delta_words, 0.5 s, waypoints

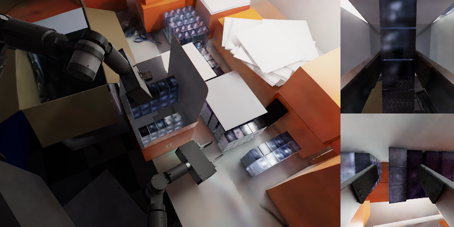R 190 900 293, 77 38 52, -56 0 83, 63. L -83 649 426, 30 94 15, 42 1 -91, 43. Camera 958, 0 89 46, 100 0 0

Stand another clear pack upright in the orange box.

R right 35 up 2 away 21 tipaway 0 open 1 L right 1 down 127 near 3 tipaway 0 close 13
